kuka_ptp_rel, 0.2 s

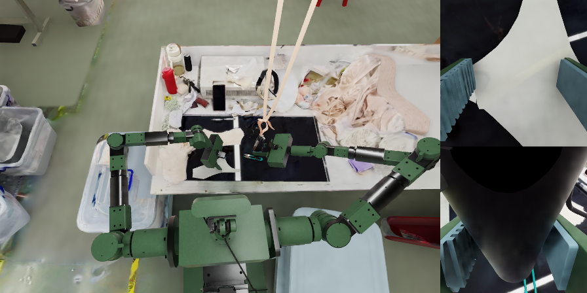R joints 30 37 -45 -122 135 5 -42, 398 -200 150, 37 78 -50, 91 -42 0, 39. L joints -9 85 10 -91 -111 61 31, 404 -28 17, -15 -37 -92, -93 38 0, 64. Camera -122 11 1159, 48 -3 -88, -8 -100 -1

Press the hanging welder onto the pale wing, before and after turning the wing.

R: PTP_REL {A1 0.08, A2 4.42, A3 -0.98, A4 -0.92, A5 0.41, A6 -5.46, A7 2.43}
R: GRIP(0.0)
L: PTP_REL {A1 -0.63, A2 -1.47, A3 -0.45, A4 -1.91, A5 -0.09, A6 0.33, A7 -0.55}
